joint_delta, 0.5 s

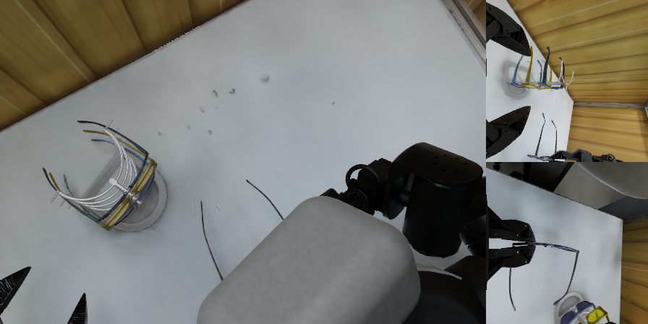R joints 6 -56 44 -159 15 60 56, 137 -45 143, -8 57 -82, 99 11 -2, 5. L joints 45 22 36 -120 25 -3 -69, 280 286 222, 57 -78 -25, -81 -58 -6, 91. Camera 159 23 1115, 15 -9 -98, -49 -87 0

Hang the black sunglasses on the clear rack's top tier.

R090683556602478505846495 L500500500500500500500501
